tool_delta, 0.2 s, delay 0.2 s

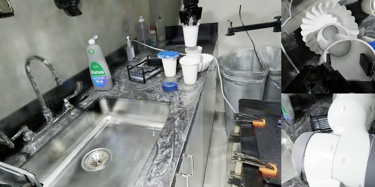R 231 202 1020, -3 100 1, -82 -2 -58, 54. Camera 428, -7 47 88, 99 15 0

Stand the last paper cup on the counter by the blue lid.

R507567467503502521501
